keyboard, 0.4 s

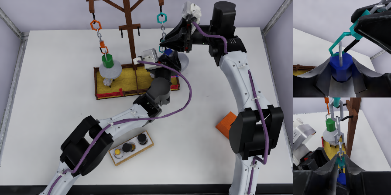R 45 632 449, -99 9 10, 10 -1 99, 13. L 70 718 457, 8 -10 99, 80 -59 -12, 36. Camera 899, -2 93 37, 100 2 0

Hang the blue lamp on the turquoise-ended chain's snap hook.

R> a9 f1 s3 q1 x13 L> a10 f9 s9 j3 x36
